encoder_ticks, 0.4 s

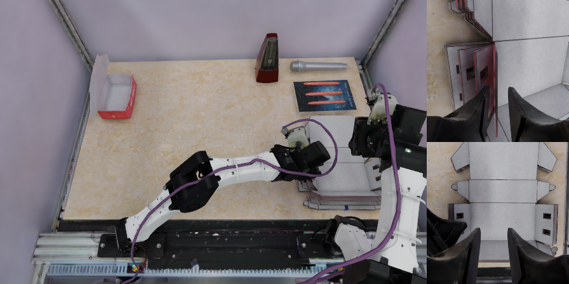R joints -20 51 60 -54 -14 -14, 237 -357 231, 70 -1 -71, -1 -100 0, 31. L joints -70 138 114 -27 -18 -72, 224 -267 69, 48 -47 -74, 0 -84 54, 21. Camera -165 19 969, 49 3 -87, 0 -100 -4
1820,2634,2728,1437,1892,1888,31,1246,3613,3351,1741,1843,1228,21

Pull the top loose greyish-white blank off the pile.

1824,2638,2731,1436,1891,1887,32,1247,3608,3340,1754,1844,1227,0
